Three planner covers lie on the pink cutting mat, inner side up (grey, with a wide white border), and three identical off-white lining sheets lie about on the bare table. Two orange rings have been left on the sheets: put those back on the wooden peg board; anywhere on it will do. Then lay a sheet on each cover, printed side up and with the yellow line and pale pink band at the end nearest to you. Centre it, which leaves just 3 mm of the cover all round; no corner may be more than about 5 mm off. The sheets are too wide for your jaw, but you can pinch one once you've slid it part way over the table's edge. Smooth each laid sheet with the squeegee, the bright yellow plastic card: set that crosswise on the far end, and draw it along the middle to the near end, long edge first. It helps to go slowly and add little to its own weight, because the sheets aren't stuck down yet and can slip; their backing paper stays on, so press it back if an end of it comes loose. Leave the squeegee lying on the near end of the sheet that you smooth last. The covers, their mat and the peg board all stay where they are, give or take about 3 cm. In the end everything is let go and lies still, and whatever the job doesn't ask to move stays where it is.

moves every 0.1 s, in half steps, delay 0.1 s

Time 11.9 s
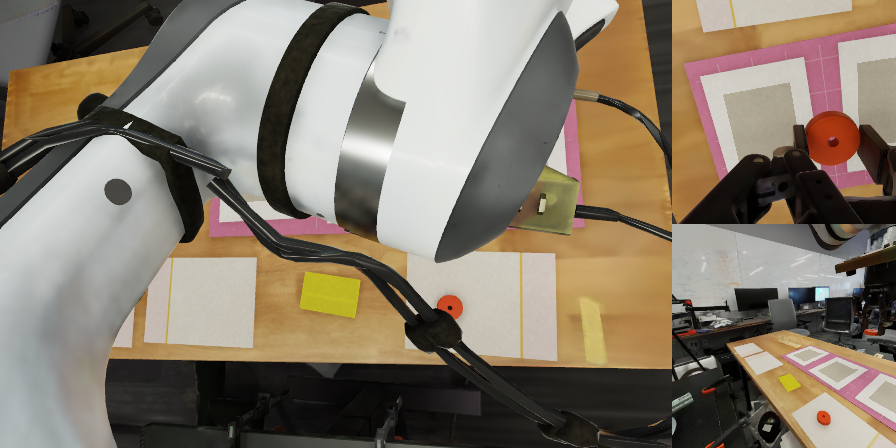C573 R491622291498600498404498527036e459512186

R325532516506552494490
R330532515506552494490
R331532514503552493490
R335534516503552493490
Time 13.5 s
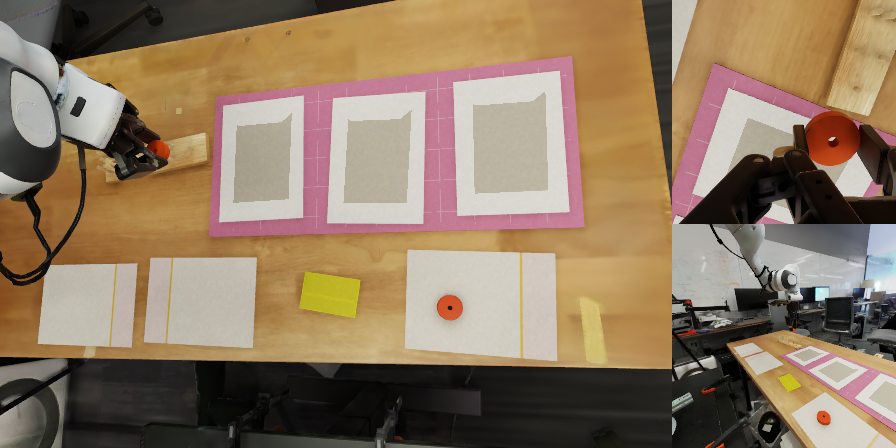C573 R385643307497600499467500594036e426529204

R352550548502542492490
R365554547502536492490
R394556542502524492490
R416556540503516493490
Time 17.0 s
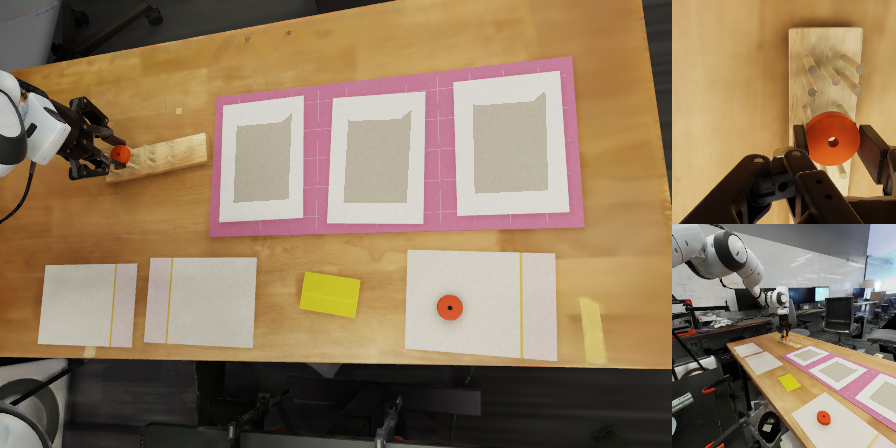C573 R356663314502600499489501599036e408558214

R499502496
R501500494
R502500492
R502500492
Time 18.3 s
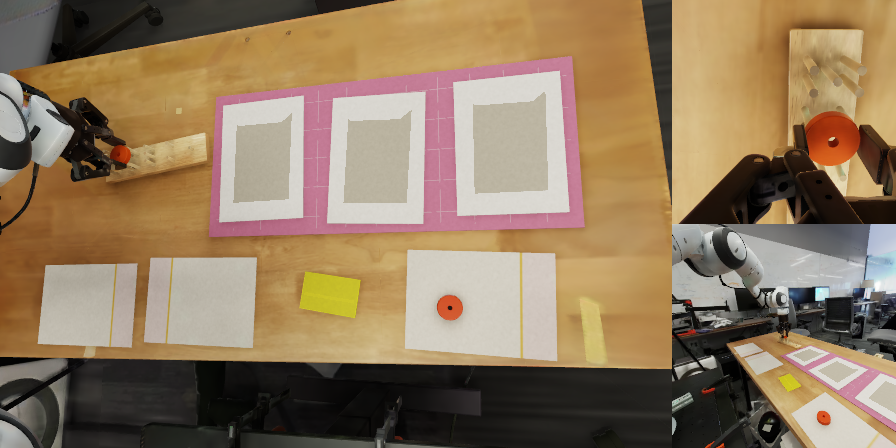C573 R356664314500600500487500599040e409556214

R499500498499500498521
R499498503500500500514
R500496507502500499506
R500496507
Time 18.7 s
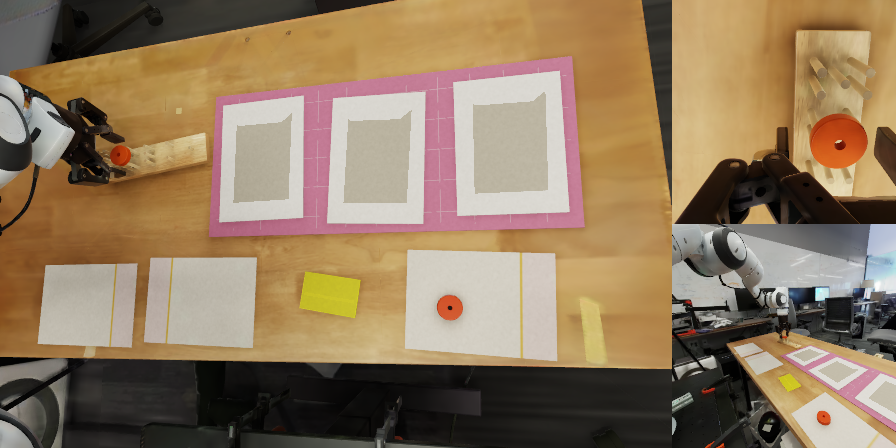C573 R356664313500600500487500599057e409556214

R500496507
R500496507
R500496507
R500496507
R502498506
R502500503
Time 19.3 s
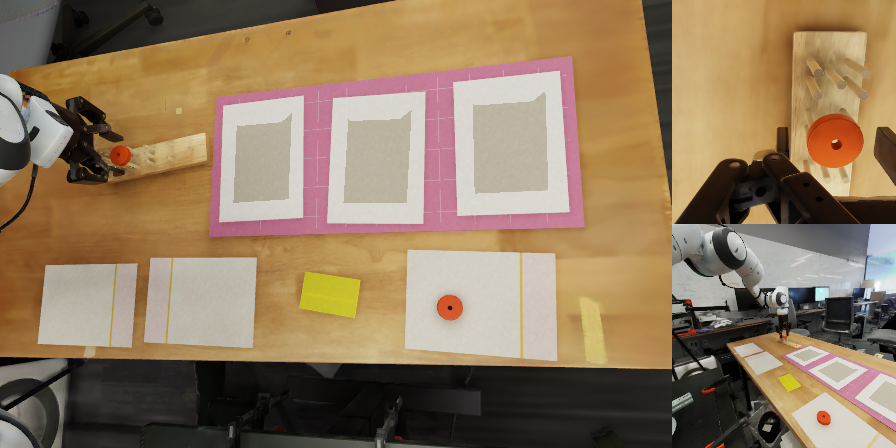C573 R355663313500600500487500599057e409556214

R504502502
R504502502
hold
hold
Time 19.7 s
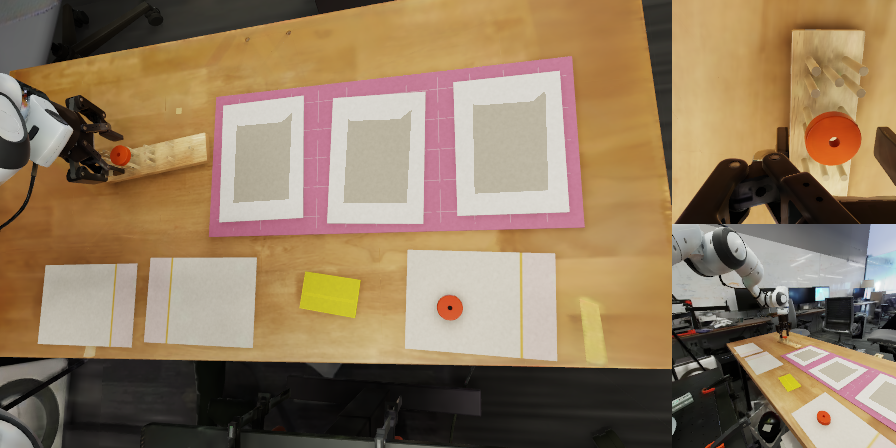C573 R356663314500600500487500599057e409556214

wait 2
R498492501
R500480500
R516462492
R535444484
R577440460
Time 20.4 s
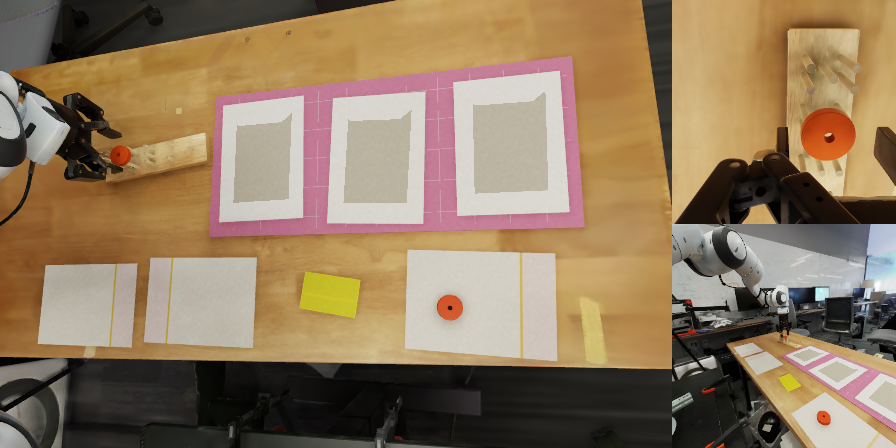C573 R357659315501600501487499599057e410552213

R612442437
R647456414
R666470399
R677484387
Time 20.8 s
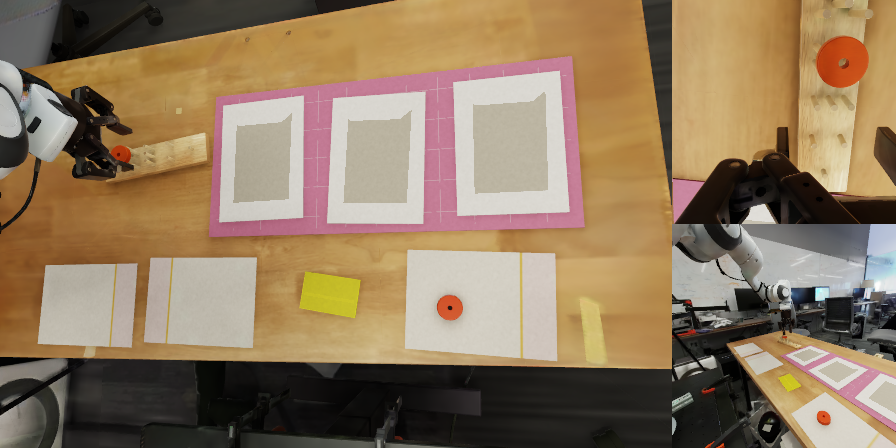C573 R377654309503600500487500599057e417539208

R676490378
R672494375499498506500
R666494374500498507500
R664494378502498506500
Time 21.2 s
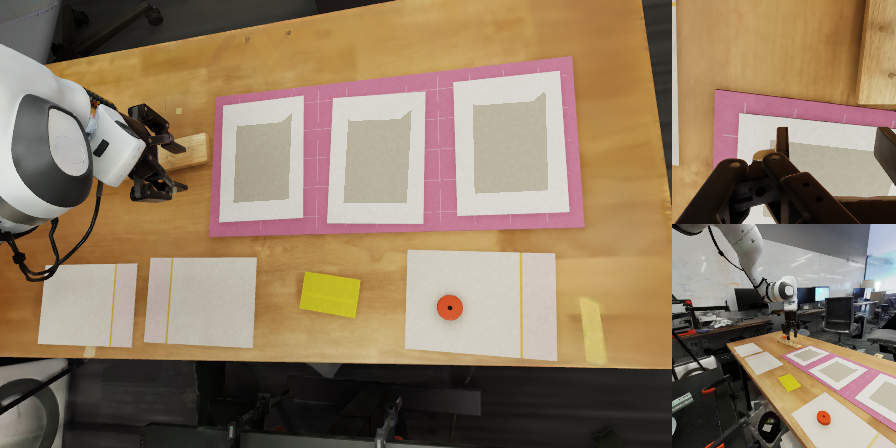C573 R404655297503600498487502599057e427526201

R661492380503498508500
R658492384504498507500
R655492387504500507500
R652492389504500507500
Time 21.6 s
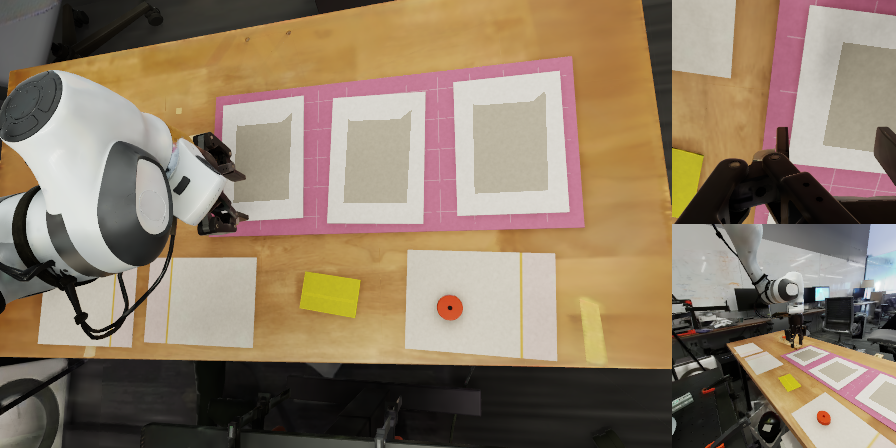C573 R426656286504600498487503599057e435518195

R650492393504500507500
R649492395506498508500
R649492398507498507500
R648494401507498507500
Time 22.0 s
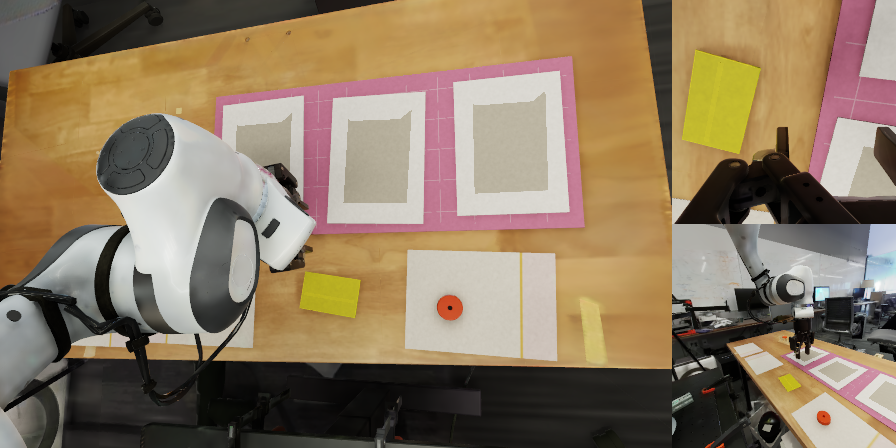C573 R452657273503600497487503599057e444513188

R646494402506498506500
R645494403506500506500
R642494407508500504500
R632496414508500504500
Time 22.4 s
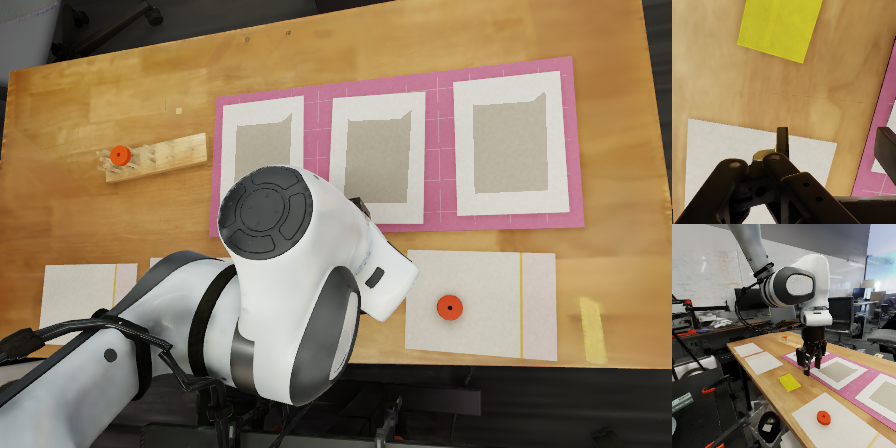C573 R477657260502600497487504599057e451510184

R621496422508498504500
R589496438508498504500
R559494456507498503500
R525494473508498502500
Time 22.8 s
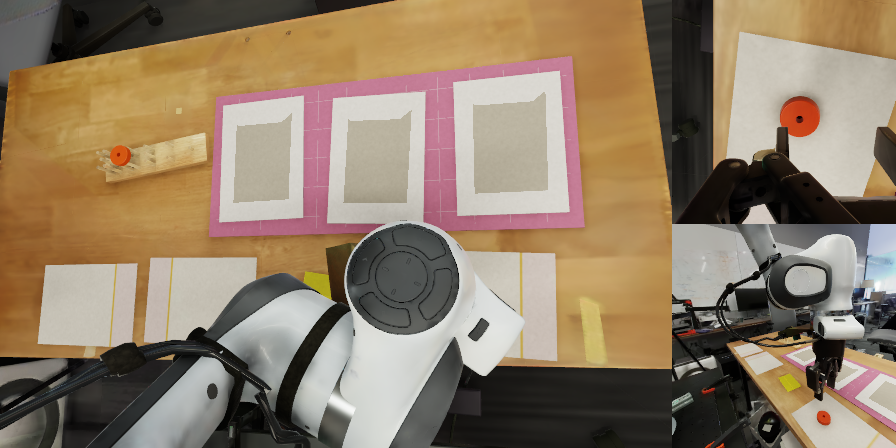C573 R497658250501600496487504599057e456509181

R501494487508498502500
R490494492508500502500
R487494492508500502500
R487494492507500503500
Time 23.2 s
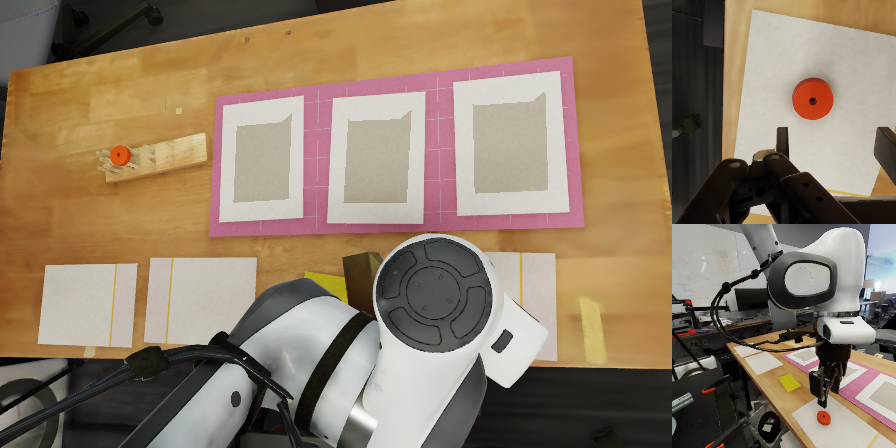C573 R498658250501600497487503599057e457509180

R487494492507500503500
R488494493507500503500
R492494496
R493496497
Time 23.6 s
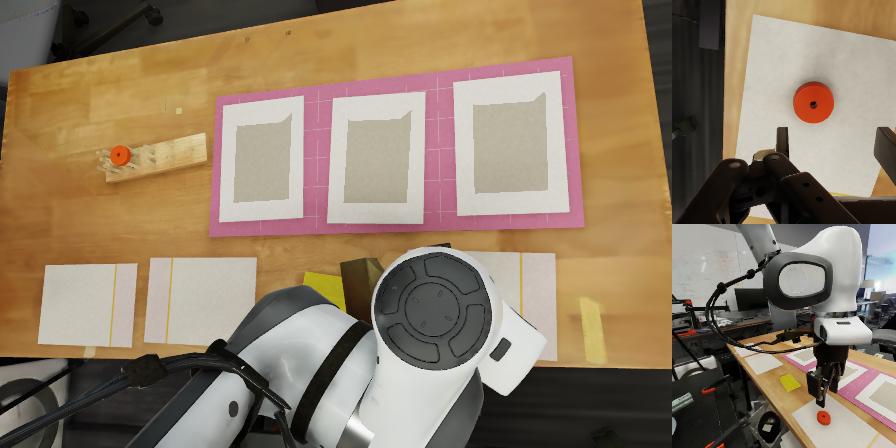C573 R496657249500600500487500599057e457508179

hold
hold
hold
R504502502
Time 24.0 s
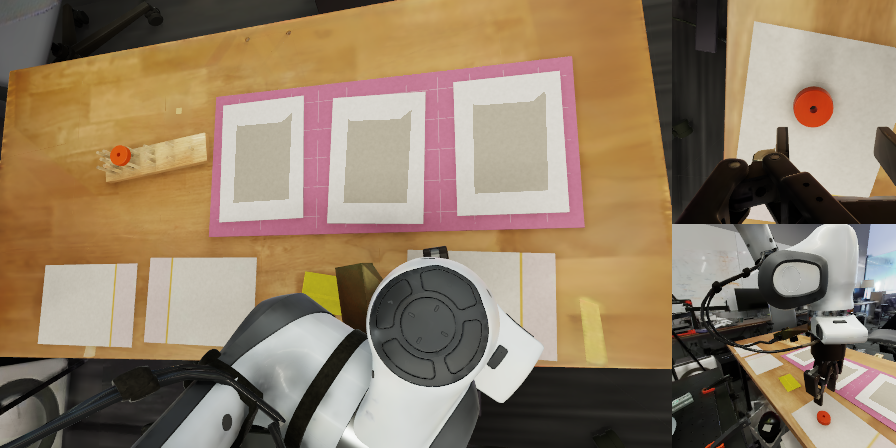C573 R496657248500600500487500599057e457508178

R504502502
R502502503
R502502503
R502502503
R502502503
R502502503
R503512501
R503522501
R502546499
R502566496
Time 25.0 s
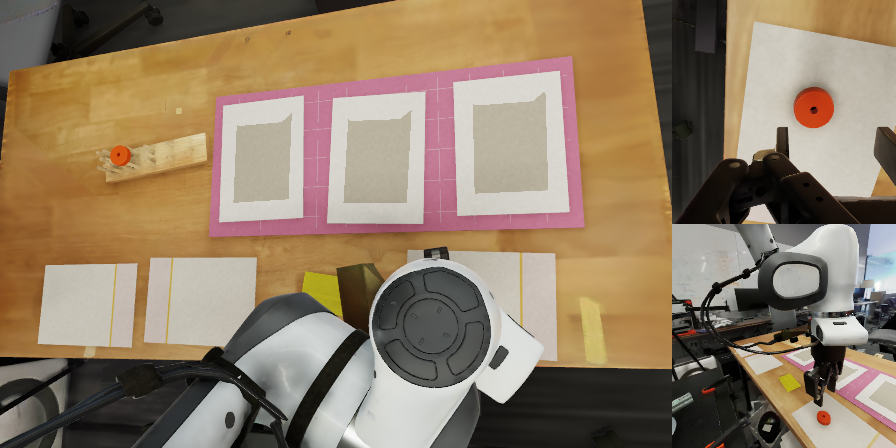C573 R495659248499600501487499599057e458509181

R504578495
R506584494
R505572497
R506560501
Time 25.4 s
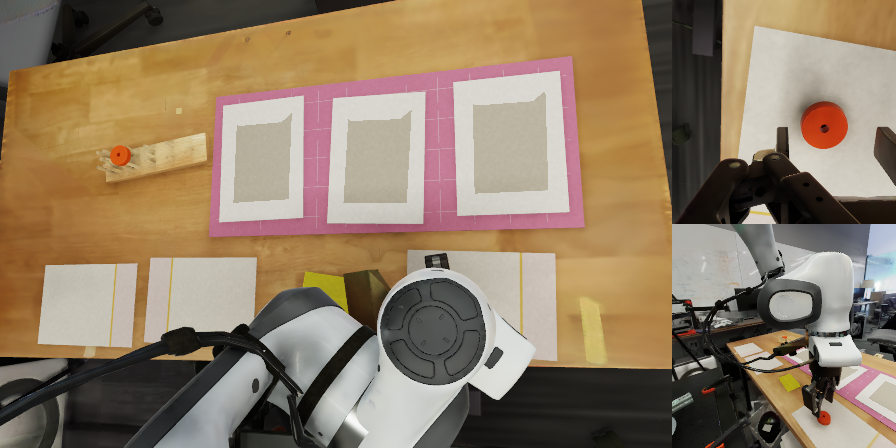C573 R495670247499600500487500599057e458513188

R506540506
R507528507
R506516508
R504508507
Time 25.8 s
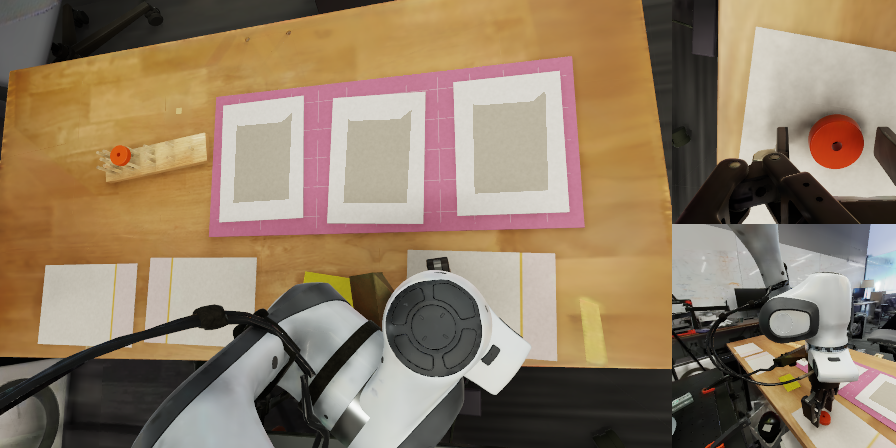C573 R495674247500600500487500599057e459515192

R504504507
R503504505
R503504505
R502504503
R502504503
R502504503
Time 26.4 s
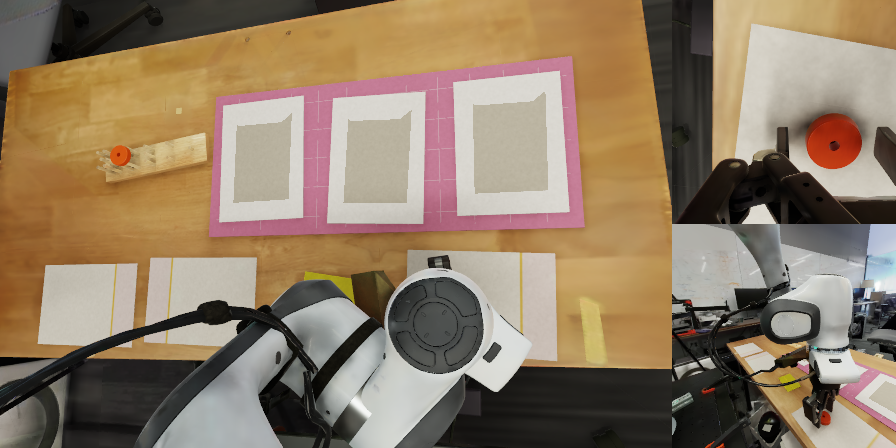C573 R496674247500600500487500599057e460516193

R501502502
hold
hold
hold
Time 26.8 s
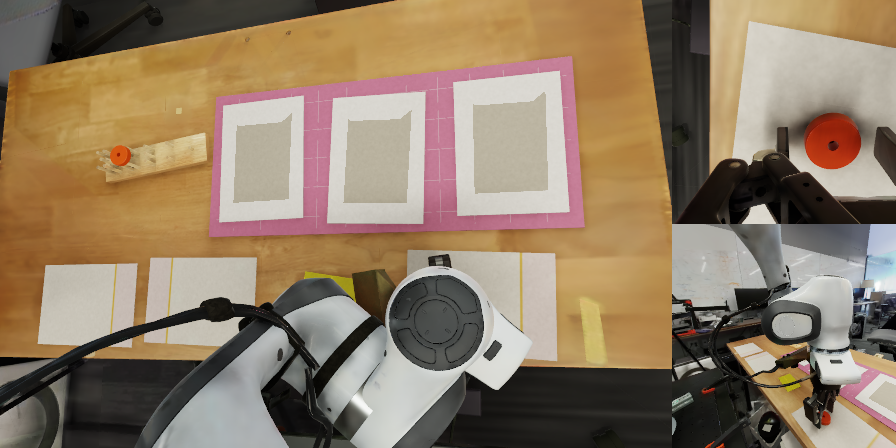C573 R496675248500600500487500599057e460516193

hold
R500498500500500500460
R500498500500500500460
R500498500500500500460
R499498498500500500460
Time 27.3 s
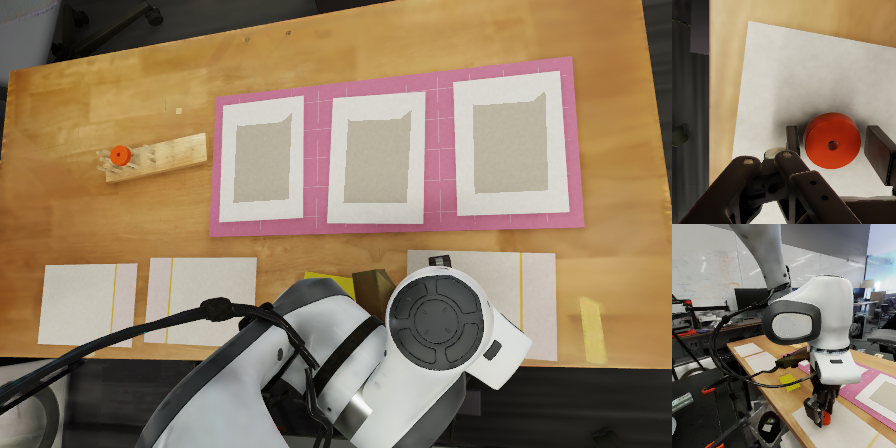C573 R496675248500600500487500599038e460516193

R499498498500500500464
R499498498500500500464
R499498498500500500464
hold
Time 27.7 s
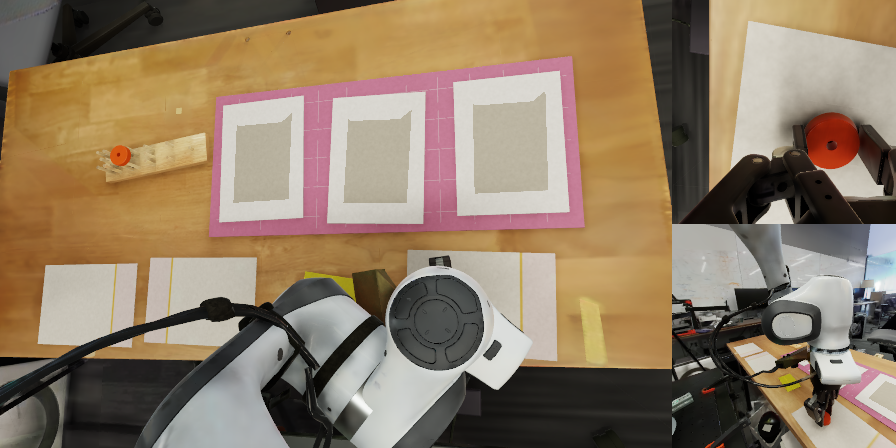C573 R496674248500600500487500599037e459516192

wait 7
R499488498
R499476498
R483450504
R468426507
R430406518
R398396527
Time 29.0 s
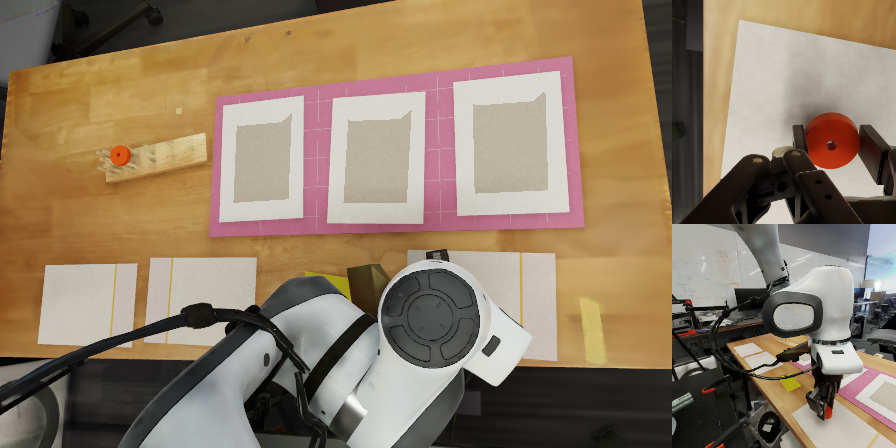C573 R494667251501600501486499599037e457513188

R367406536
R351420540
R346446543
R344468547494504499490
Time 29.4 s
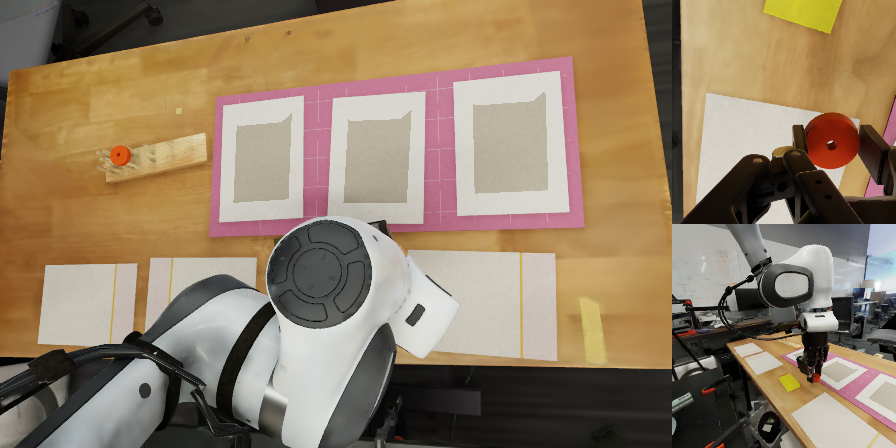C573 R472654260499600502485497599037e451508179

R344484554493504497490
R345492563495504496490
R346496569494504494490
R347502573494504494490
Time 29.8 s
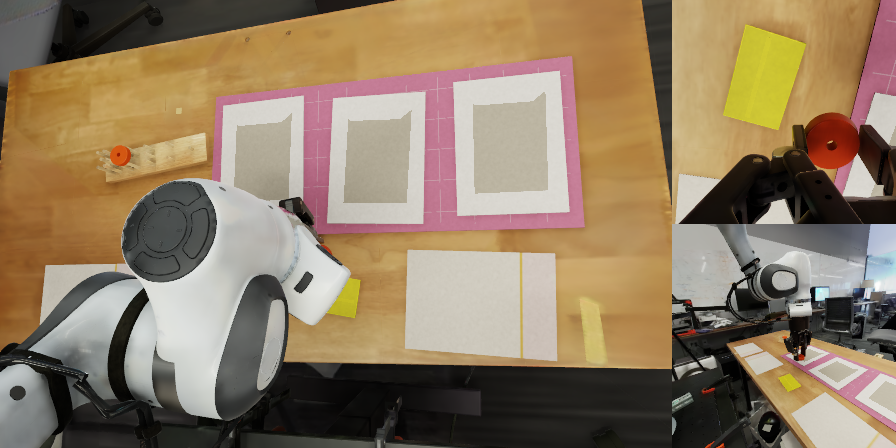C573 R446651268497600503485497599037e445508179

R349506577493504493490
R349510580493504493490
R348512582493506493490
R346512583494506492490
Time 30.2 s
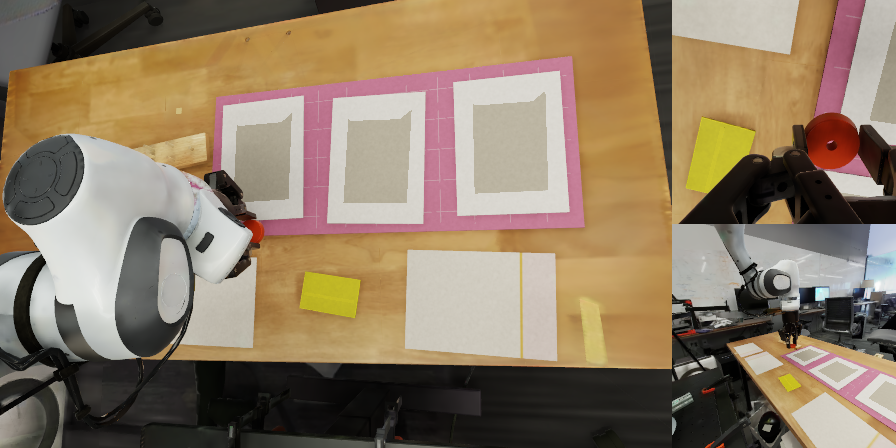C573 R421649277497600502485497599037e437511184

R345514585496506493490
R343514586496504493490
R343514586494504492490
R341516587494504492490
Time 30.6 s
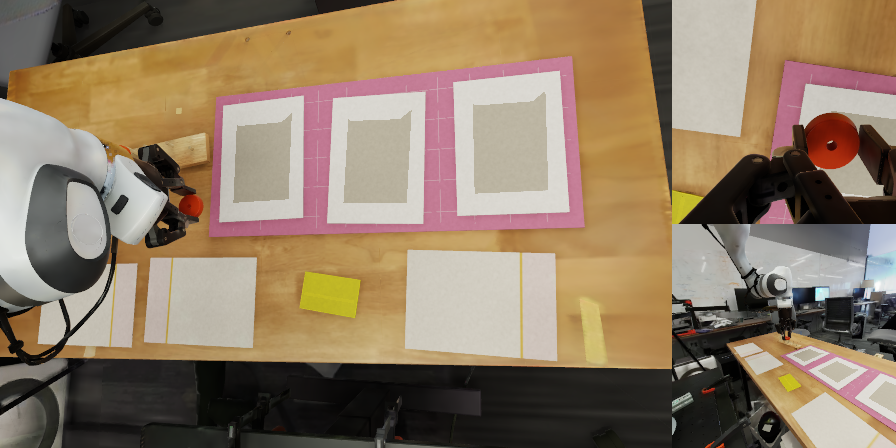C573 R394647289497600502484498599037e427519193

R340516588494506492490
R339518591497506492490
R339520591497506492490
R341524590497506492490
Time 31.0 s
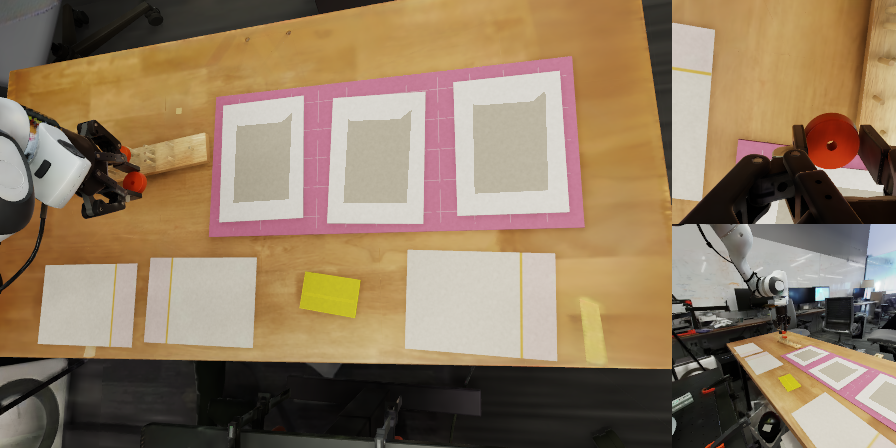C573 R372646298497600501485498599037e418528199

R355536582497506492490
R369548578497504492490
R399564565497504492490
R421572555497506492490
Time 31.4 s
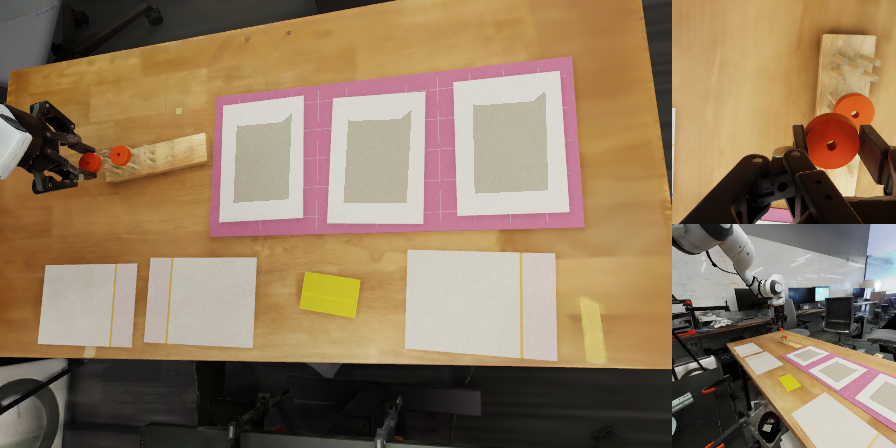C573 R352648307498600501484499599037e409543207

R448574542498506494490
R467568529498506494490
R481558518498506494490
R489548509498506494490
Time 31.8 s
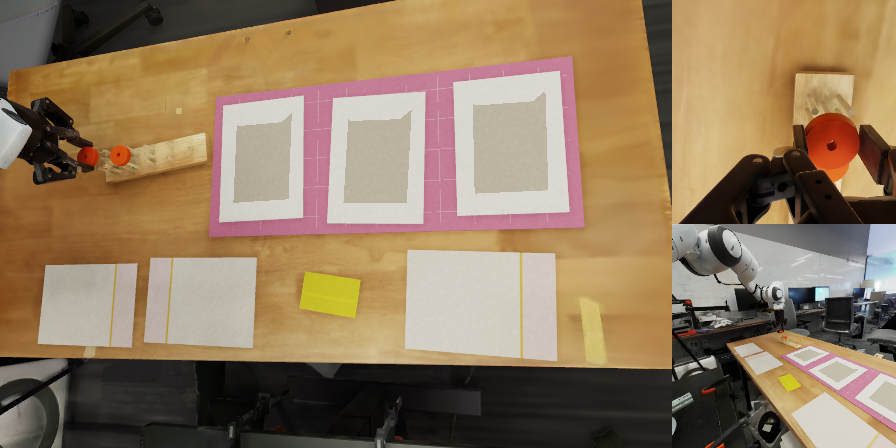C573 R346657312498600500484499599037e405557211

R494536506499506496490
R498530504499506496490
R498522501499506496490
R500520500499506496490
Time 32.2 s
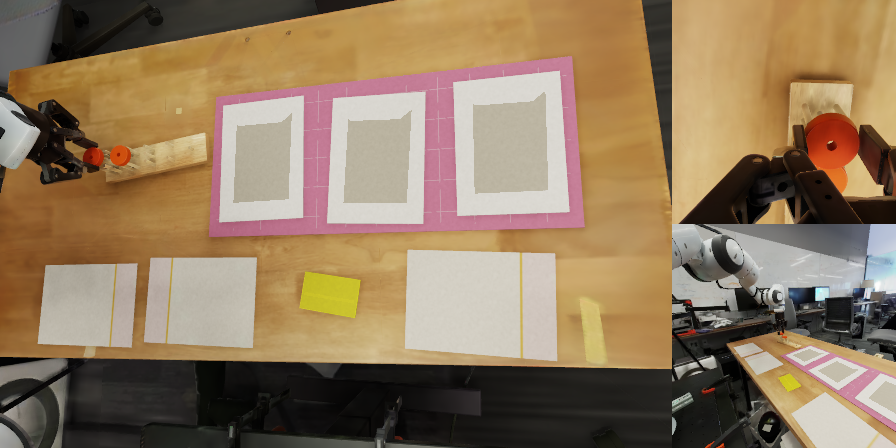C573 R345659312499600500484499599037e404560212

R500518500499506496490
R500518500499506496490
R500518500499506496490
R500518500499506496490
R502518499499504496490
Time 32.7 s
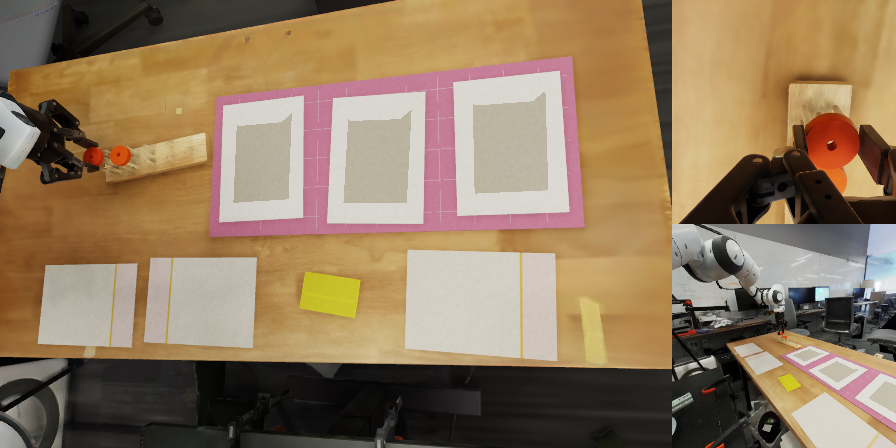C573 R345660312499600500486499599037e404561212

R502512499
R502506499
hold
hold
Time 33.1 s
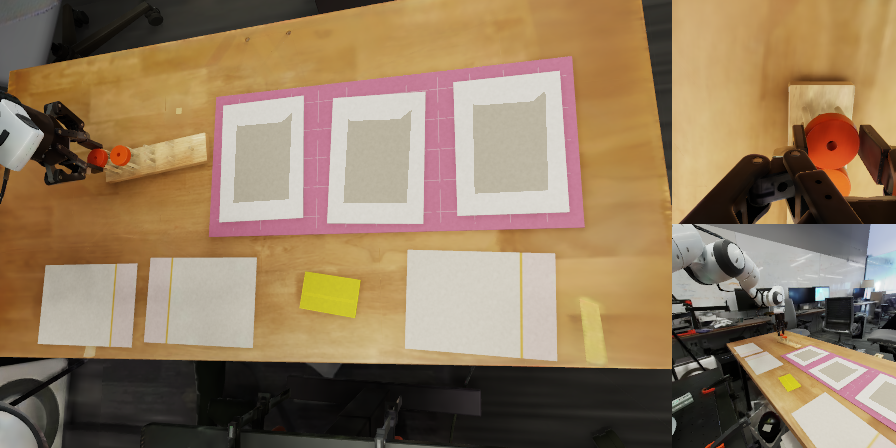C573 R345662313500600500487500599037e404562213

hold
hold
hold
R501500497500500500520
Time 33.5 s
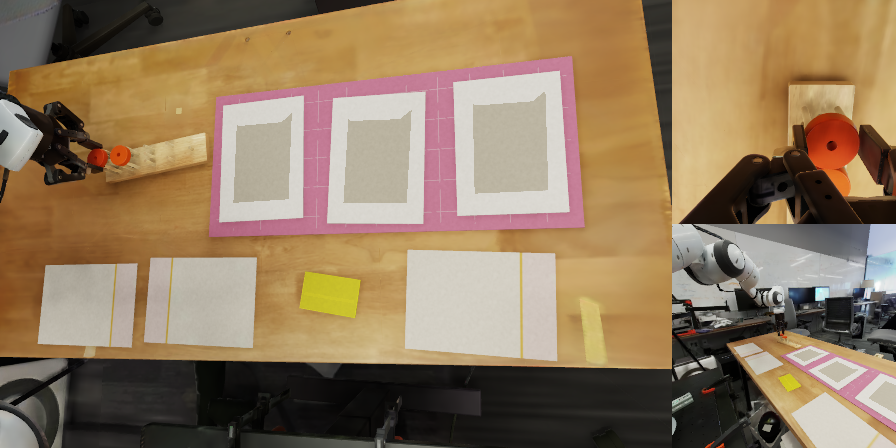C573 R345662313501600500487500599037e404563213

R499500498500500500520
R499500498500500500520
R502500499500500500513
R502500499500500500505
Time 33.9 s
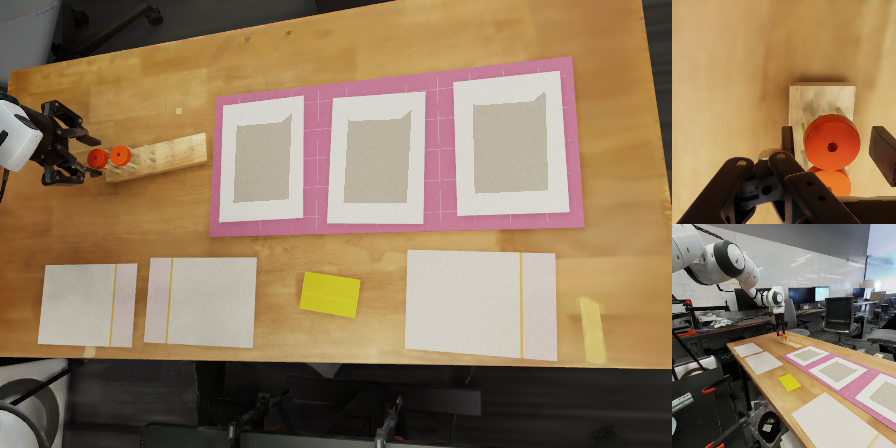C573 R345662312501600500487500599057e404562213

hold
hold
hold
hold
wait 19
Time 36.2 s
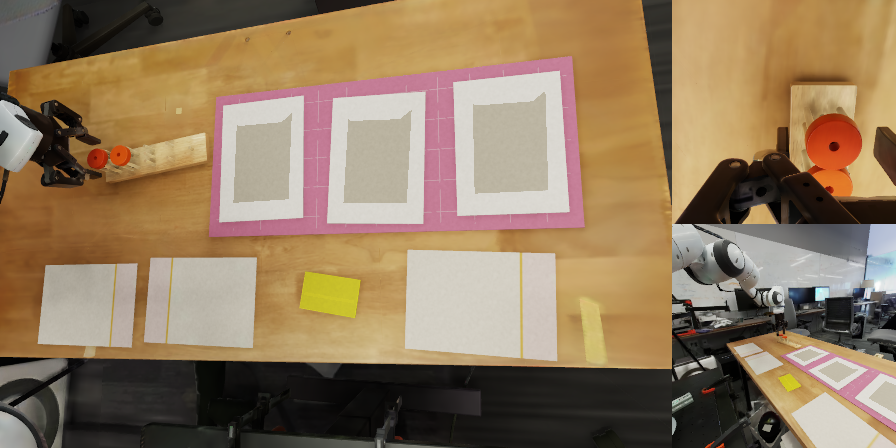C573 R345662312501600500487500599057e404562213

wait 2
R500488500
R500478500
R509458484
R521444467
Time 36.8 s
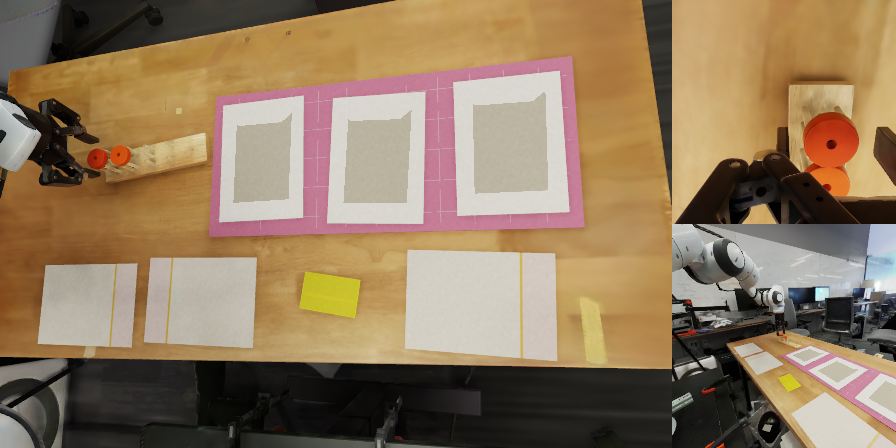C573 R345660312500600501487499599057e404559212

R543444431497496499500
R561450397499492498500
R577470367499474498480
R590490346499458498480
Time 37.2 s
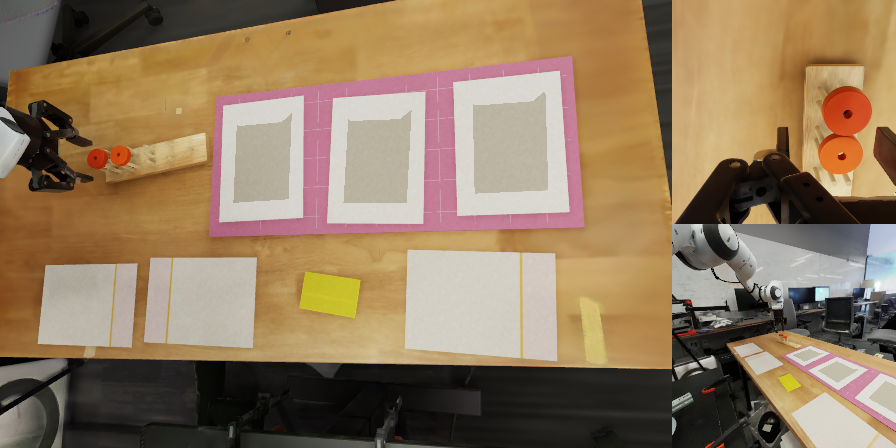C573 R349651306499600503485497599054e407545206

R600522330495436496483
R610554318494418494492
R609568321495408496500
R597558339498402501500
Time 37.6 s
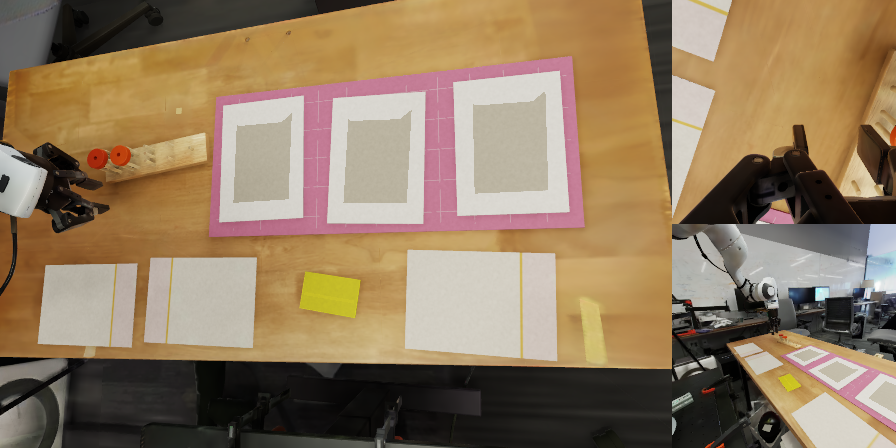C573 R362656285500600502452498588037e414528197

R586538358502400503500
R580524372503400505500
R571522387503406505500
R566524401503412505500
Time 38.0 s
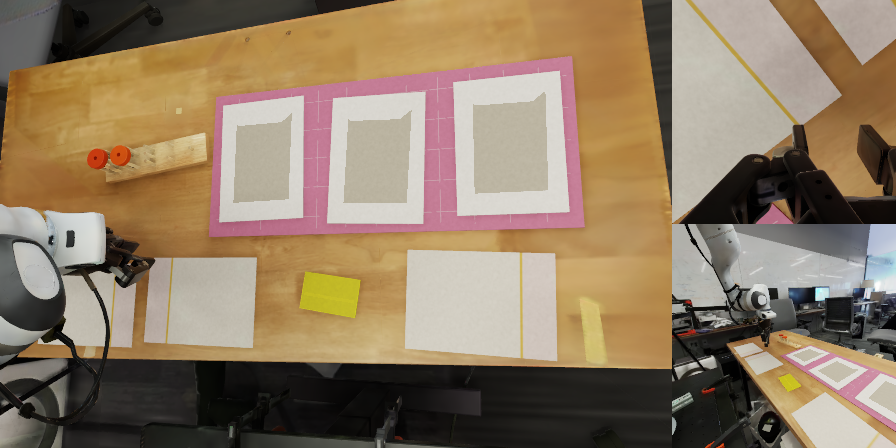C573 R375665262497600501413497550037e422520191

R550532431504432502500
R535540455504448502500
R516540484504468502500
R502540503502482503500
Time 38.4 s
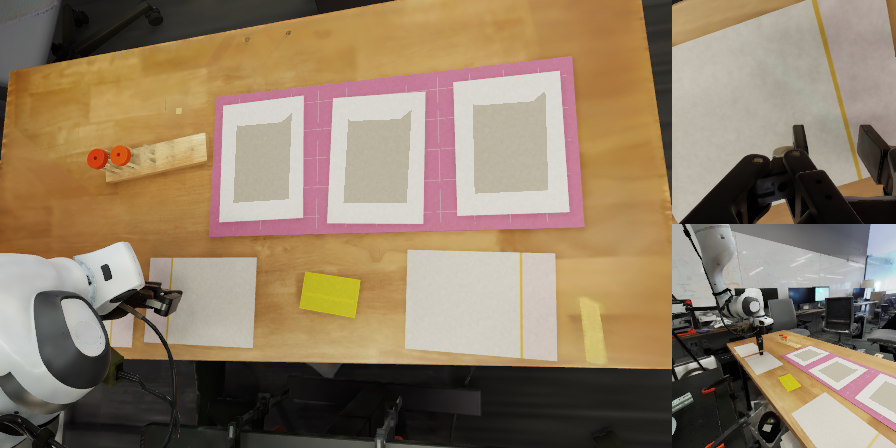C573 R382670251497600501404497528037e425518190

R493536519502490503500
R491534526501494502500
R490528528
R488522529
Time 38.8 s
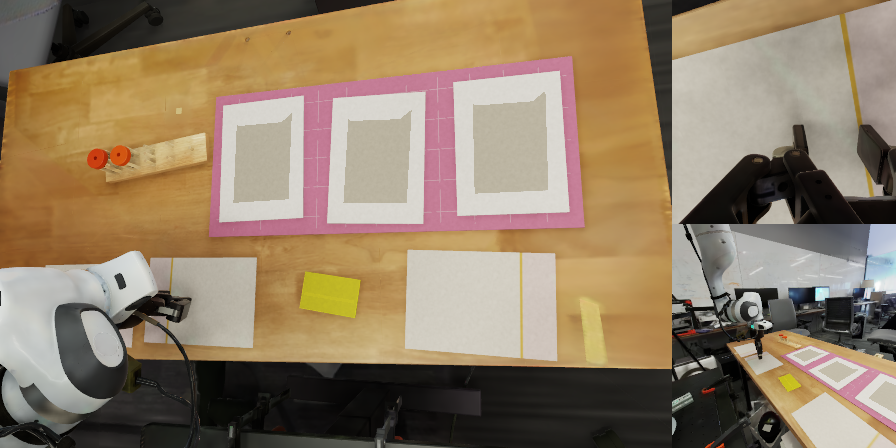C573 R382674250496600501403496526037e424519191

R488514532
R489510534
R487508535
R487508535
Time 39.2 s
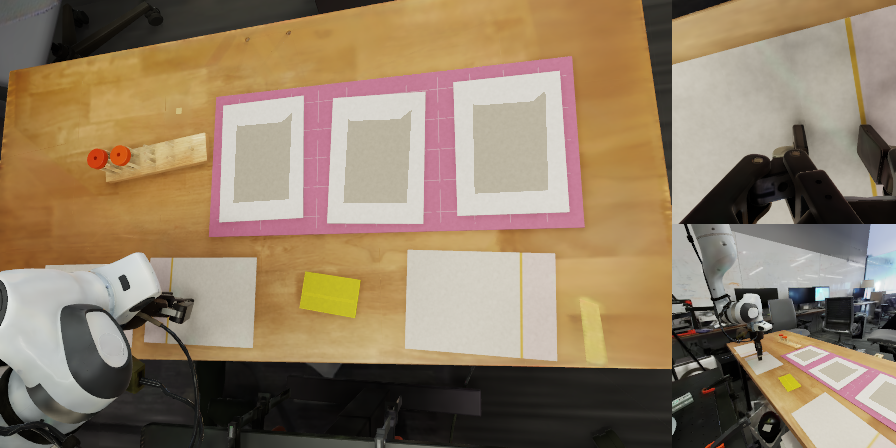C573 R382675250496600501403496526037e424519192

R487508535
R490508531
R494508523
R496508515
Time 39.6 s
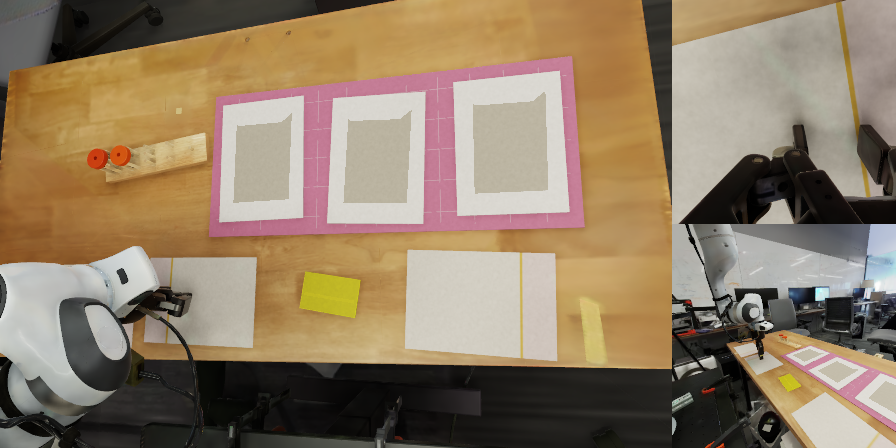C573 R381675253496600502403495525037e423520193

R497508507
R499508503
R501508502
R500508500
